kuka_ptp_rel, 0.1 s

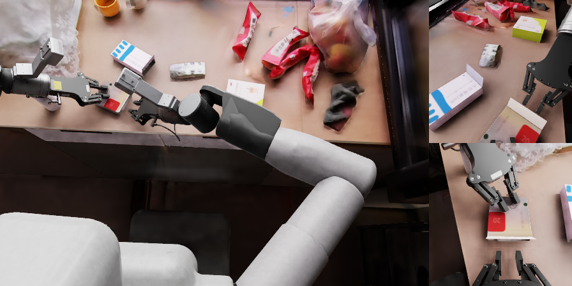R joints 78 41 -91 -105 76 31 3, 438 74 21, 29 73 -62, 93 -38 0, 20. L joints -105 64 123 -93 -69 9 -44, 476 165 32, 24 -73 -64, -95 -31 0, 21. Camera 109 -156 758, 31 1 -95, 5 -100 1

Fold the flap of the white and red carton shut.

R: PTP_REL {A1 -0.03, A2 0.01, A3 -0.04, A4 -0.02, A5 -0.02, A6 -0.06, A7 0.00}
R: GRIP(19.5)
L: GRIP(20.2)
